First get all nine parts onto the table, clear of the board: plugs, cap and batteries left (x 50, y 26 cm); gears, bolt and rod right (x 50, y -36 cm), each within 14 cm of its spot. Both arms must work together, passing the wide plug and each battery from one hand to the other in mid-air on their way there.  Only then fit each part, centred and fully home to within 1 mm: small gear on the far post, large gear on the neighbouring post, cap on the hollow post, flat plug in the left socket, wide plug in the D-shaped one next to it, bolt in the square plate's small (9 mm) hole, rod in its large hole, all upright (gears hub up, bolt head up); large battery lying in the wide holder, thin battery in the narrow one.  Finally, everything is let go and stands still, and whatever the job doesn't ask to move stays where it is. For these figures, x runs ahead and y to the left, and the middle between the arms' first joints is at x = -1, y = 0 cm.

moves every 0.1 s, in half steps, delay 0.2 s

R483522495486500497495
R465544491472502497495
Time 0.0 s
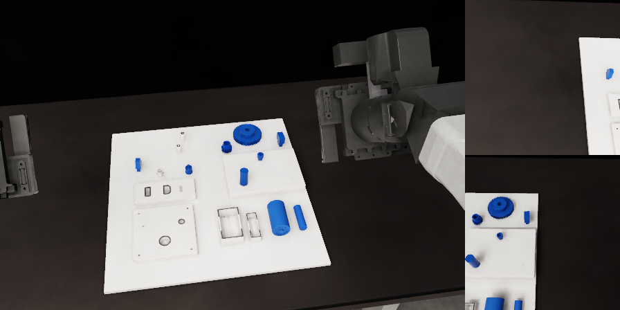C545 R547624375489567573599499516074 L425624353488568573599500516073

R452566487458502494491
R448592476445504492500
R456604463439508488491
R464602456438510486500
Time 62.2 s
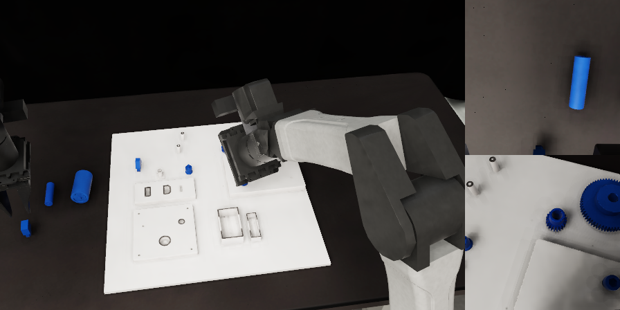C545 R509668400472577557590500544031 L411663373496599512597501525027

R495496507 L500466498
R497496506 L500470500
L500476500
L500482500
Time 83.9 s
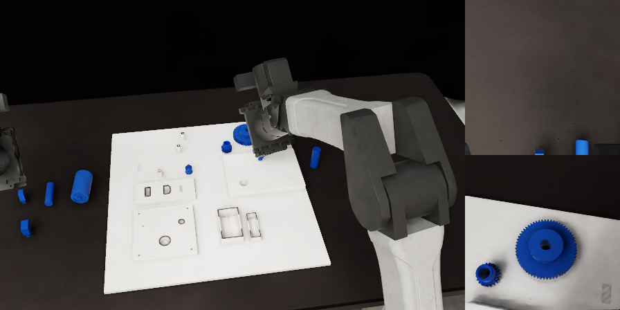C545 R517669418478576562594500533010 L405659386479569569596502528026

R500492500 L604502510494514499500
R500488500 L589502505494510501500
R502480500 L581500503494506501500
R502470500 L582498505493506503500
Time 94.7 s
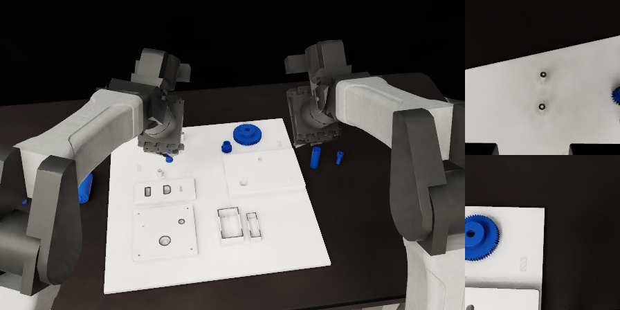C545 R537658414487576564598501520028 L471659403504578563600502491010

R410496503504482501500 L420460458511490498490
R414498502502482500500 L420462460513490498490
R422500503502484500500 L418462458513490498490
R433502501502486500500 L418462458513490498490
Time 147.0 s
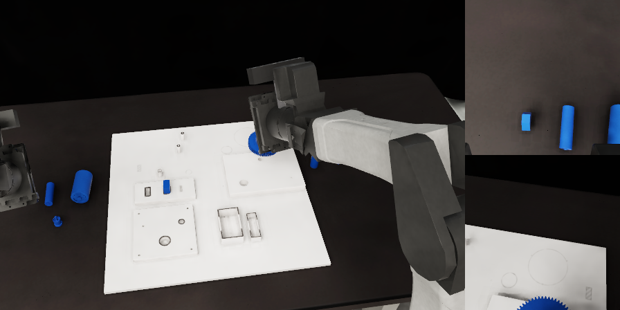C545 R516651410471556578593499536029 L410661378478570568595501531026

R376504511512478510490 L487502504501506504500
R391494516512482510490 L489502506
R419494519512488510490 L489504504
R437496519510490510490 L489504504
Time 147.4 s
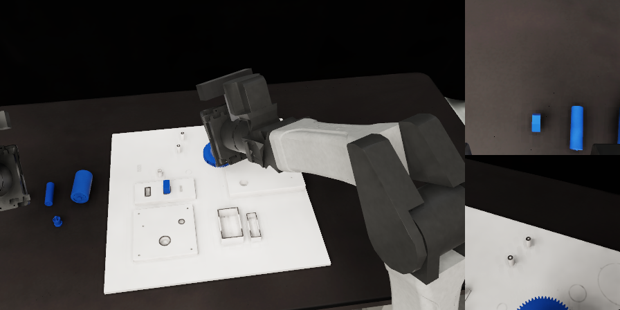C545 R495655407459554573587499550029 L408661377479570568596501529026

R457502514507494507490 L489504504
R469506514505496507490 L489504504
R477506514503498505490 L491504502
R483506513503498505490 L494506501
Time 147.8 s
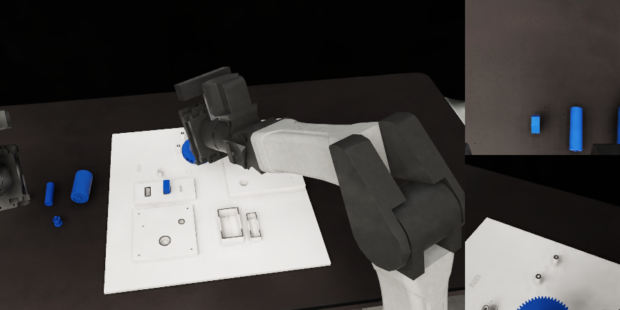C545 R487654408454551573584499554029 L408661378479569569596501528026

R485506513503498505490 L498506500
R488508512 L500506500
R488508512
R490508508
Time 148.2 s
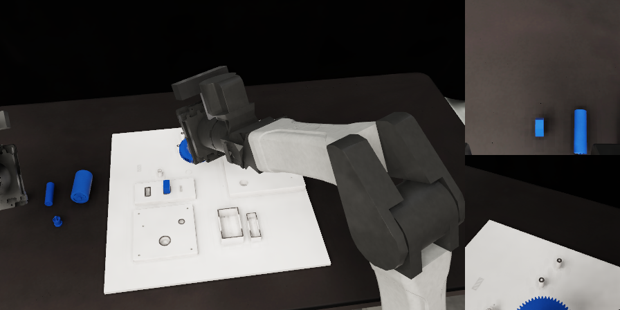C545 R486653408453550573584499554029 L407661378478569569596502528026

R493502507
R495496503
R495494503
R498496502
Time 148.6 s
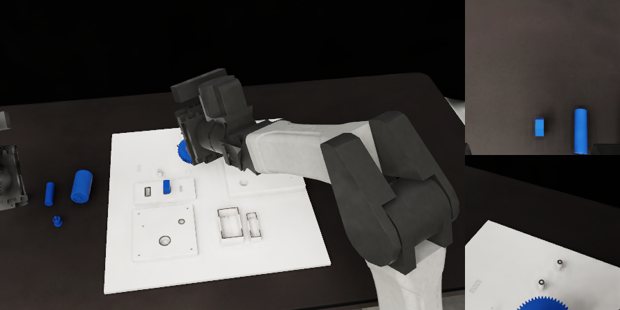C545 R485655409453550573584499554029 L407662378479569569596502528026

hold
hold
R500504498
R500504498
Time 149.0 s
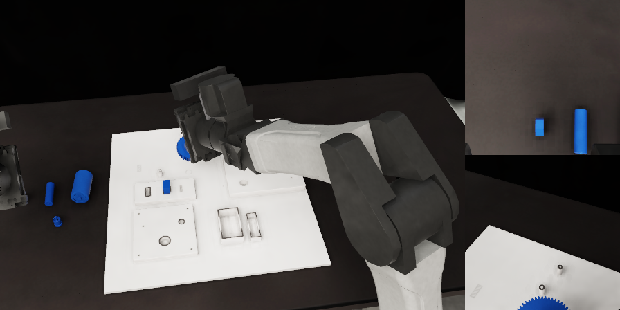C545 R485654410453548574584499555029 L407662378479569569596502528026

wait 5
R485508524
R469514547
R468516549
R472522541
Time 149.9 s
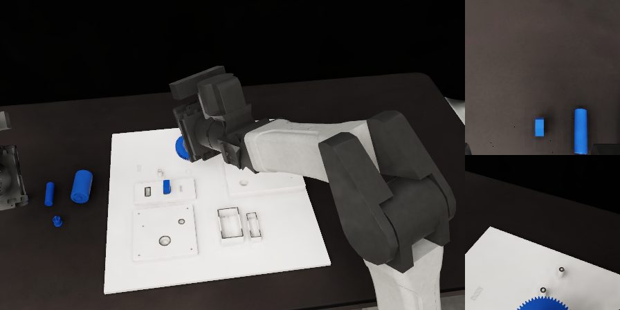C545 R483654412452547574584500555029 L407662378479569569596502528026

R478524532493500497490
R477522534493500497490
R484524521491500494490
R495534505489500494490
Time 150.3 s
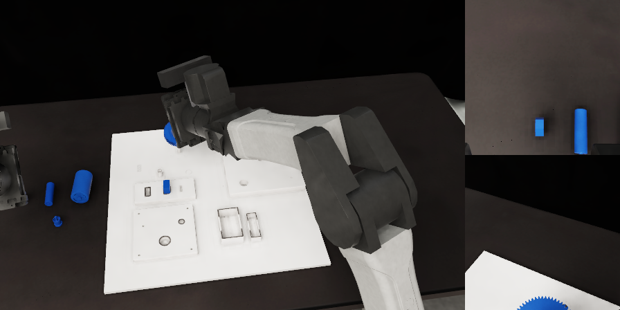C545 R476655422451544575584500555029 L407662378479569569596502528026

R503544493489502494490
R507542487489502494490
R509542487491502494490
R507542487491500496490
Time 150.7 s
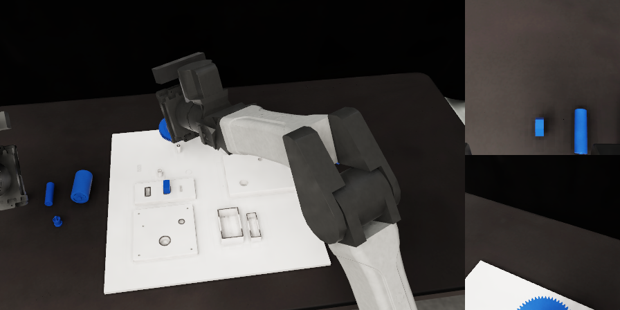C545 R474656425451545575584500555029 L407662378479569569596502528026

R507538487493502497490
R507542487493500497490
R506542489493502497490
R506544489494502497490
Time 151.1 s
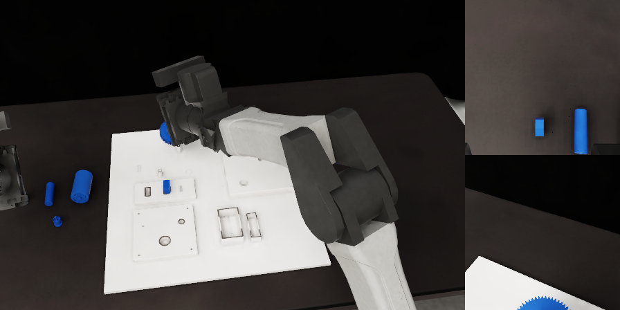C545 R474658425451546574584500555029 L407662378479569569596502528026

R506546489494502497490
R509542487494500497490
R506536489494502497490
R506528489
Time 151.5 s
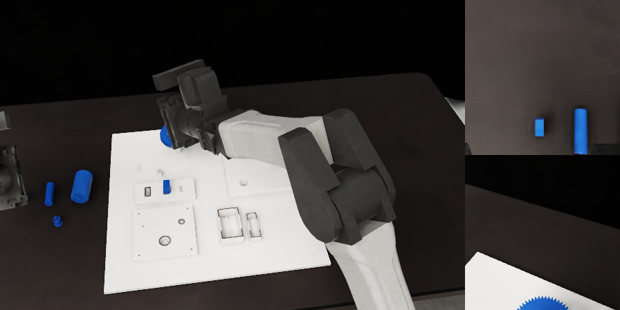C545 R474660425451546574584500555029 L407662378479569569596502528026

R506526491
R506524491
R506524491
R506524491
R505520493
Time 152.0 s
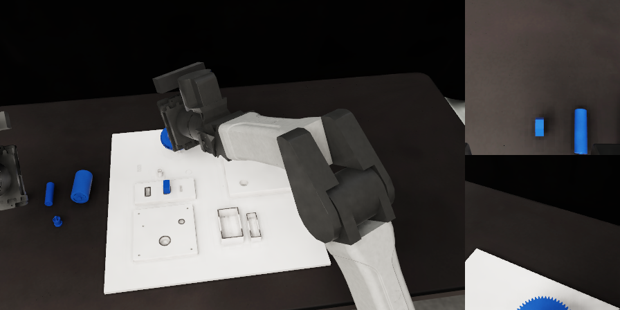C545 R474662425452547574584500555029 L407662378479569569596502528026

R503510494
R501506496
R501506496
R501506496
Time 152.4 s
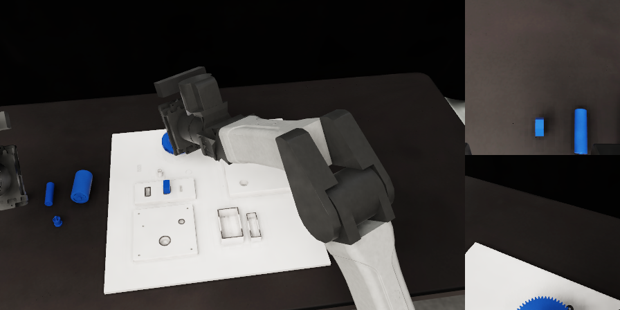C545 R475664424452548574584500555029 L407662378479569569596502528026

R501506496
R501506496
R501506496
R503506496
R501506496
R501506496
R501506496
R503506496
R503504496
R502506500
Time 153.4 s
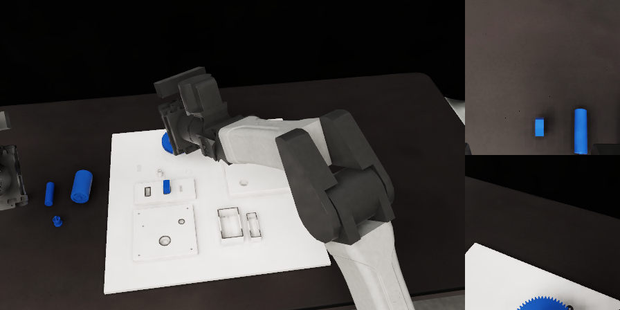C545 R475664424452547574584500554029 L407662378479569569596502528026

R503506505
R503506507
R501506506
R500508508489500492490
R498508510478500486490
R500512512471500482490
R505516505467502480490
R511518494473500483490
R514516488480500486490
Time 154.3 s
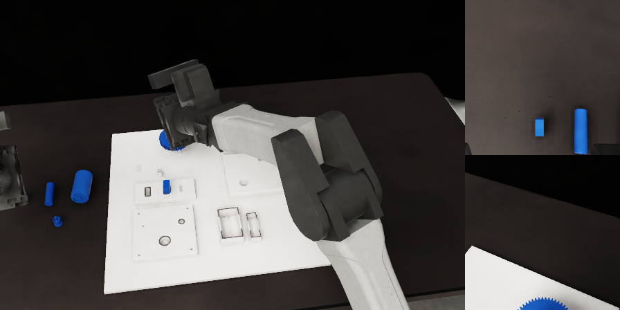C545 R473664427454554571584500554029 L407662378479569569596502528026

R517514487485500491490
R514512488489500492490
R514512490491500494490
R514512490491500494490
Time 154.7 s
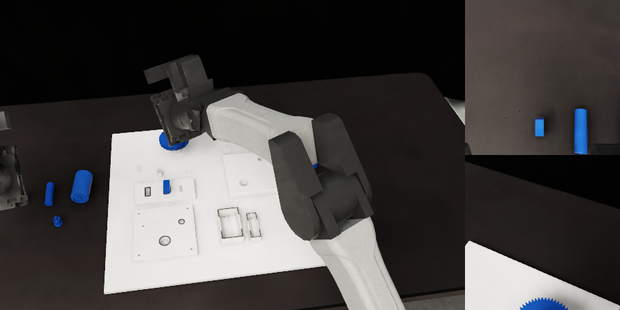C545 R473664427456560567584500554029 L407662378479569569596502528026

R512512490491500494490
R512512492491500494490
R509512494493500495490
R509512498
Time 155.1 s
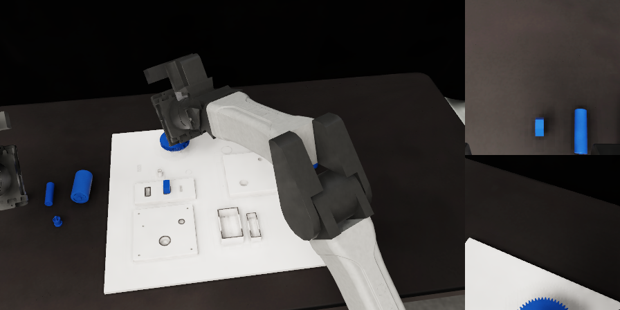C545 R473664427457562566584500554029 L407662378479569569596502528026

R507512497
R505512497
R503512496
R503510496
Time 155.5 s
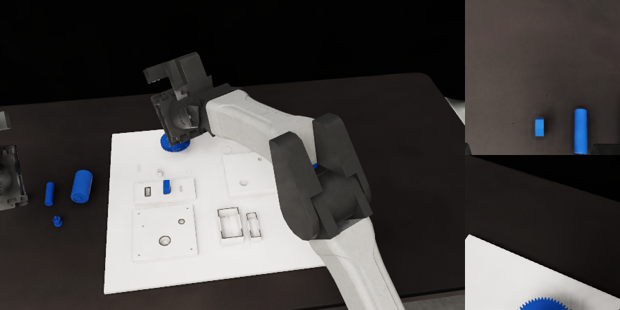C545 R473664426458563565584500554029 L407662378479569569596502528026

R503510496
R503510496
R503510496
R503510496
R503510496
R503510496
R503510496
R503510496
R500500498498500500490
R500492500
R500480500
R500468500
R501438494504500503490
R503406493507500505490
R517406473516500511490
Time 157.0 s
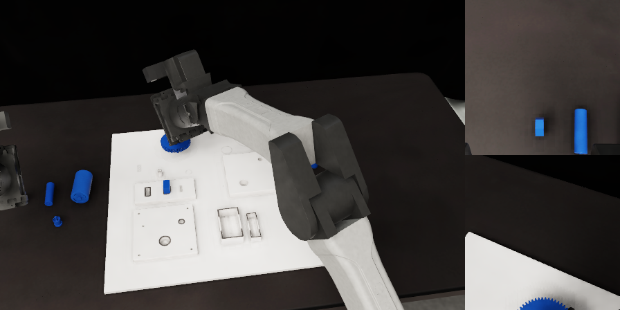C545 R474664426458565564584500554029 L407662378479569569596502528026

R534406448524500515490
R543410435531500520490
R520386467549500532488
R491348515563500543500
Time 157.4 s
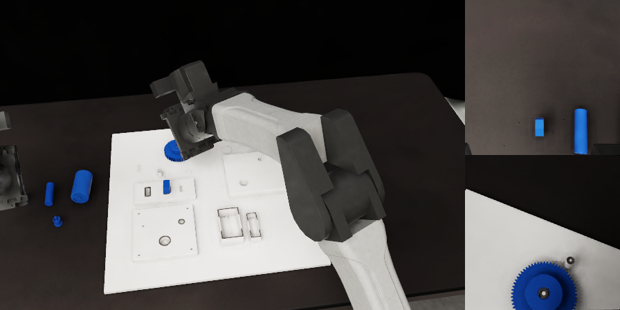C545 R482671413463574556584500554006 L407662378479569569596502528026

R483350527562500540500
R500500500500500500500
R500500500500500500500
R498496502
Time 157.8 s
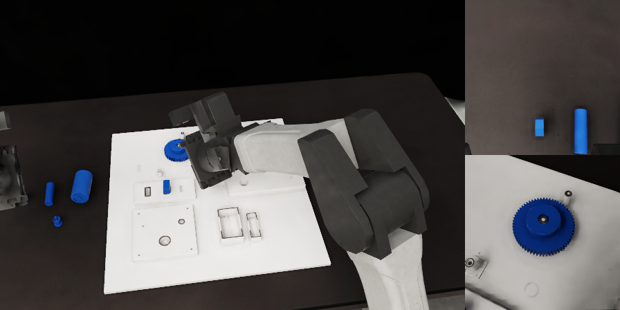C545 R488673403461571559584500554000 L407662378479569569596502528026

R497494504506500503500
R499494504506500503500
R499496504
R500498502502500500500
R500500500500500500500
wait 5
R500502500
R500504500
R500484500
R500464500
R500446500
R500430502
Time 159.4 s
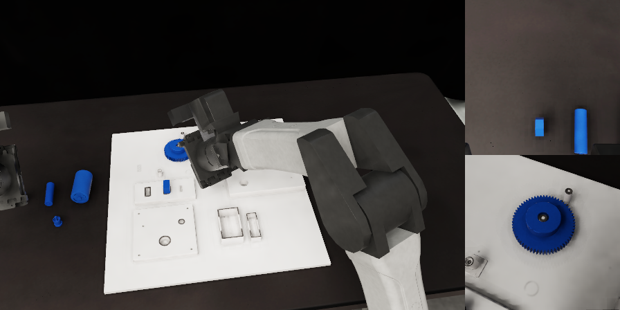C545 R488673403462573557584500554000 L407662378479569569596502528026

R488414522511500508524
R473396546524502515524
R461402566533502520539
R452408582540502524518
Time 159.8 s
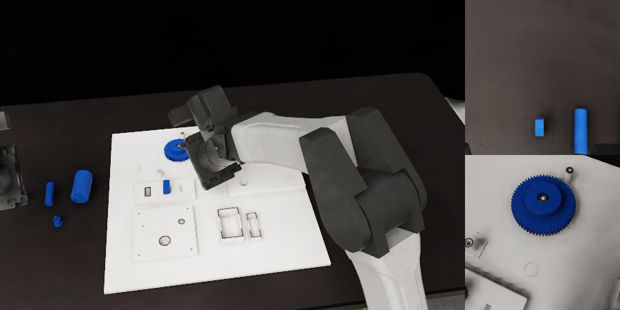C545 R491673399467580551584501554014 L407662378479569569596502528026

R452416580540502526516
R450416580542502526500
R449412576539500528500
R449412576539500528500
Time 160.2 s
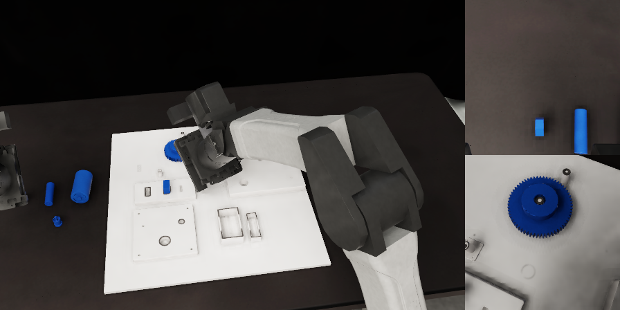C545 R491673401468580551584499554045 L407662378479569569596502528026

R449410574539500528500
R449410574539500528500
R449408574539500528500
R449408574539500528500
R447408573539500528500
R449408574539500528500
R449408574539500528500
R449408574539500528500
R449408574539500528500
R449408574539500528500
R449408574539500528500
R500500500500500500500
hold
hold
R498496502
R500498502
R500500500
R500500500500500500500
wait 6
R500502500
R500482500
R500462500
R498432498
R496402501504502503500
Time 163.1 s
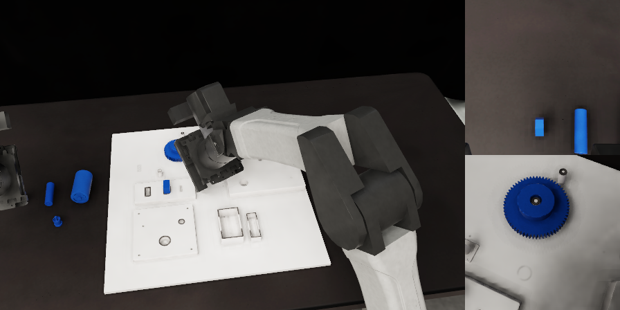C545 R491673401469580551584499554047 L407662378479569569596502528026

R488374512511502506500
R502360535524508513500
R521356553533514519500
R516368556537514519500
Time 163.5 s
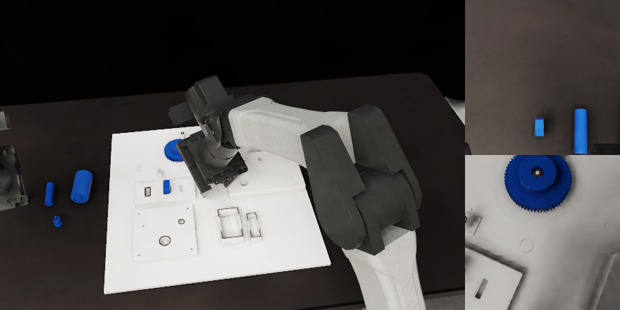C545 R494671396474587541584500554047 L407662378479569569596502528026

R523358563543516522500
R510364563543514522495
R526376568547516523495
R543388575550520524500
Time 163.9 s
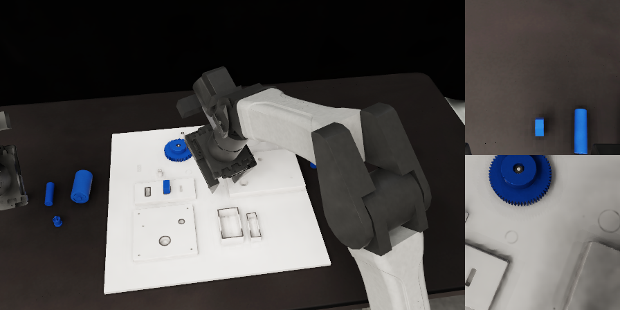C545 R499667396477588541586499551046 L407662378479569569596502528026

R562394583554524525500
R538384591556520525500
R504372596558512525500
R474364593560506526500
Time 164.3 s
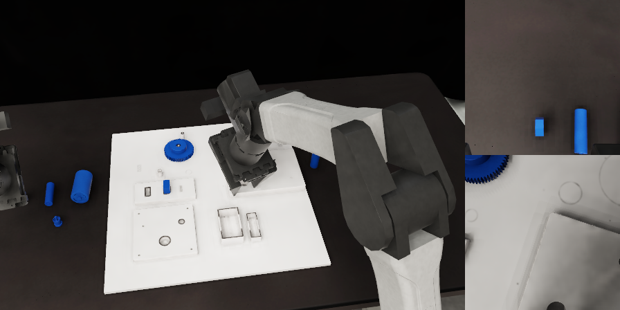C545 R510669395481589541590499544041 L407662378479569569596502528026

R464366583559502523500
R465368577555502523500
R468370573553502522500
R468378569549502522500
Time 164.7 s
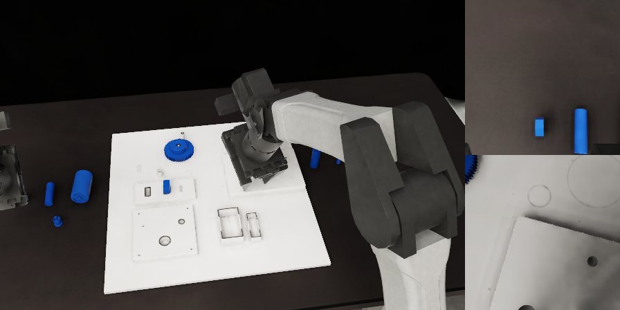C545 R513669398481587545591498541041 L407662378479569569596502528026

R501398571549508520500
R533426571545514519500
R561456567538518515500
R583480565530522512493
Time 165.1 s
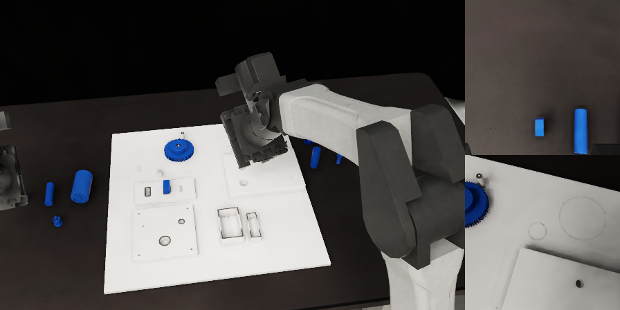C545 R512658402477579557592498540041 L407662378479569569596502528026

R591486566530524512493
R585480565532522512500
R552468557530514512500
R550460558532512512500 L495502517
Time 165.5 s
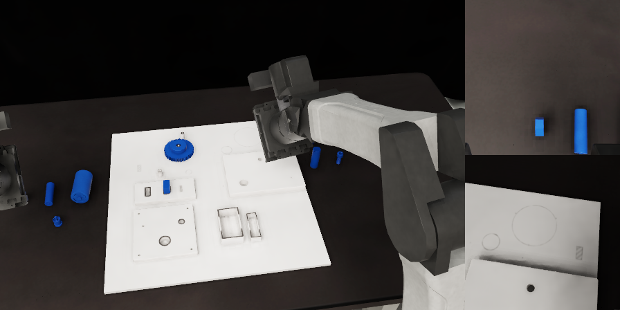C545 R526659407482574565596498529032 L407662378479569569596502528026

R556460559535514511500 L491504537500498500500
R568466558535516511500 L486506552
R557468552529512510500 L486496550
R546478549529510510494 L487500546
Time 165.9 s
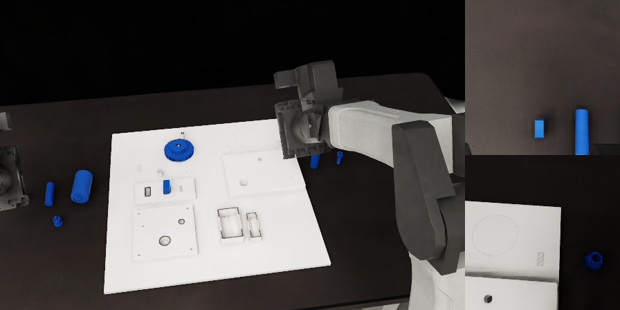C545 R536660411487569571598498520035 L406663380479570568596502528026

R530484544527506509494 L488506541
R527494540525506509500 L488514541
R525492537523504508500 L489512537
R518494536521502508500 L488502541508498501500
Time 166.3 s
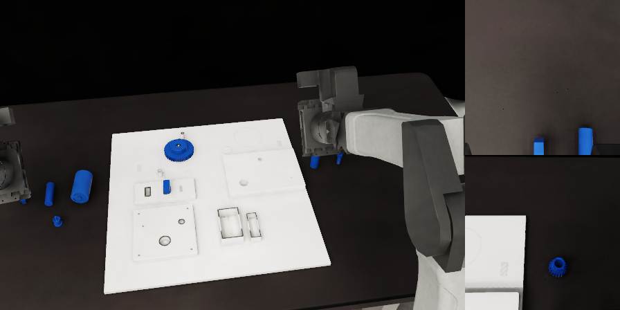C545 R543661414491565576599498514026 L405665384479570568596502528026

R510498532517500507500 L486492544512498502500
R503504529515498507500 L485488546512498502500
R501508527513498507500 L485488546514496503500
R504516523511498506500 L486490544514496503500
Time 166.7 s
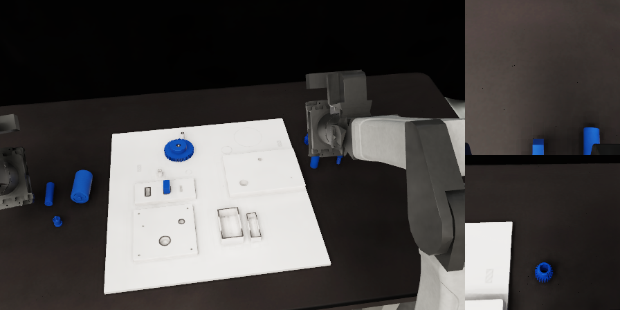C545 R547661415493561579599498511028 L405671385480573565596502527026

R504520521509498506500 L486490542512498502500
R504524521507498505500 L486490542512498502500
R504522521507498505500 L488484541512498502500
R502520521507498505500 L489480535514498503500
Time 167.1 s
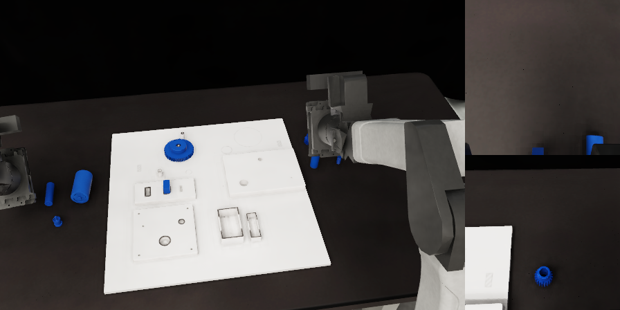C545 R547661416493559581599498510028 L404673387480573565596502528026

R503516519505498505500 L490478533514498503500
R503514519505498505500 L490478533512498502500
R503514519505498505500 L490480531512498502500
R503514519505498505500 L490480529510498502500
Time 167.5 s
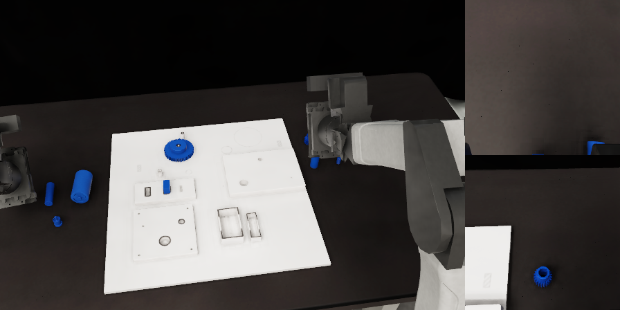C545 R547662416493558581599498510028 L404674388480573565596502528026

R501512516505498505500 L491482525510498502500
R500504512506500503500 L493486517508498501500
R496494509506500503500 L496494509
R497494506
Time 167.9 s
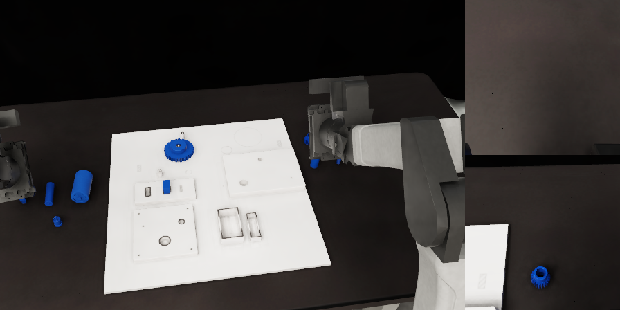C545 R548665418492558581599500511028 L403672391479570568596502528026

hold
hold
R499504496
R501504496
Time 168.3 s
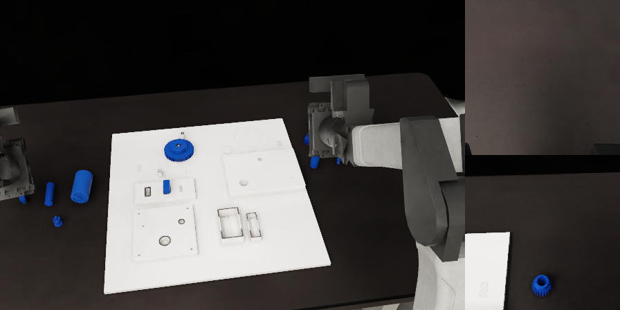C545 R547664419491556583599500511028 L403671392478569569596501528026

R501502496
hold
hold
L500500500500500500473
L500500500500500500473
